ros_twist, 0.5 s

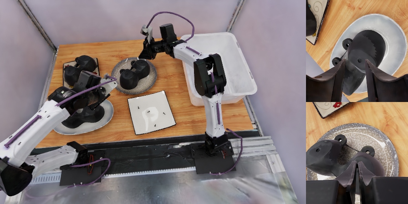R 495 0 149, 26 90 -35, 93 -33 -15, 6. L 234 222 167, 59 -6 -81, -66 -61 -44, 29. Camera -166 -18 847, 47 -3 -88, -8 -100 -1

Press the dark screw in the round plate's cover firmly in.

right_twist: {linear: {x: -0.001, y: 0.002, z: 0.000}, angular: {x: 0.00, y: 0.01, z: -0.01}}
right_gripper: {position: 0.000}
left_twist: {linear: {x: 0.009, y: -0.071, z: -0.012}, angular: {x: 0.15, y: 0.22, z: -0.63}}
left_gripper: {position: 0.030}
